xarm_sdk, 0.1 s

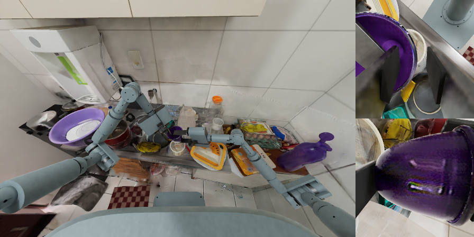R 457 -1 167, 29 88 -37, 3 38 92, 78. L 439 60 195, -16 -39 -91, -56 79 -24, 32. Base. Camera 122 1 680, 69 0 -73, 0 -100 -1
right.set_servo_cartesian([456.5, -1.2, 166.8, 111.8, 5.1, 163.7])
right.set_gripper_position(750)
left.set_servo_cartesian([438.9, 59.8, 195.1, -165.1, -20.3, -150.1])
left.set_gripper_position(306)
base.move(0.0, 0.0, 0.0)

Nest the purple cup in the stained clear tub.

right.set_servo_cartesian([456.5, -1.2, 166.9, 111.7, 5.1, 163.7])
right.set_gripper_position(700)
left.set_servo_cartesian([438.3, 59.1, 193.1, -165.1, -20.3, -150.0])
left.set_gripper_position(308)
